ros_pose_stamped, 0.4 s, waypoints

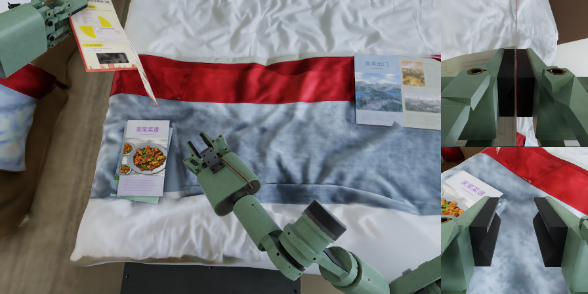R 483 27 127, 67 51 -54, 62 -78 3, 26. L 701 265 305, 85 -34 -39, 22 -45 86, 1. Camera 302 -70 734, 27 7 -96, 7 -100 -6
right_pose: {position: {x: 0.4832, y: 0.0268, z: 0.1267}, orientation: {x: -0.825, y: -0.296, z: -0.458, w: 0.146}}
right_gripper: {position: 0.0258}
left_pose: {position: {x: 0.7006, y: 0.2646, z: 0.3049}, orientation: {x: 0.761, y: 0.341, z: 0.384, w: 0.396}}
left_gripper: {position: 0.0011}

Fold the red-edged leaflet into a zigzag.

right_pose: {position: {x: 0.4866, y: 0.0331, z: 0.1324}, orientation: {x: -0.824, y: -0.295, z: -0.463, w: 0.142}}
right_gripper: {position: 0.0425}
left_pose: {position: {x: 0.7014, y: 0.2669, z: 0.3034}, orientation: {x: 0.763, y: 0.342, z: 0.383, w: 0.393}}
left_gripper: {position: 0.0000}
